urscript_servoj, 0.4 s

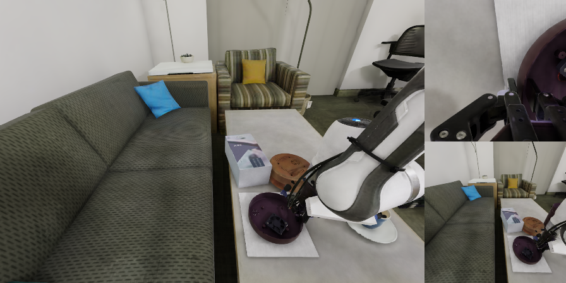R joints 13 78 2 -94 6 176 26, 528 153 34, 2 7 -100, 34 94 7, 18. Camera 264 472 547, 82 -13 -55, -17 -98 -3
servoj([0.2258, 1.3647, 0.0431, -1.6438, 0.1093, 3.0728, 0.4523])
rq_move(204)

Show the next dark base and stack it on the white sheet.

servoj([0.2230, 1.2468, 0.0444, -1.7631, 0.1126, 3.0760, 0.4525])
